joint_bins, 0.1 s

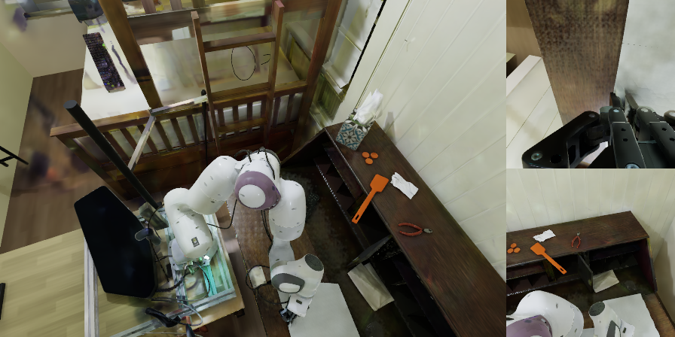R joints 9 39 -52 -143 -13 168 69, 245 -409 27, -35 -41 -84, 94 -9 -34, 9. Camera 116 -336 1182, 18 49 -85, 94 -35 0

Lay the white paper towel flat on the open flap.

129 128 127 127 128 129 129 11
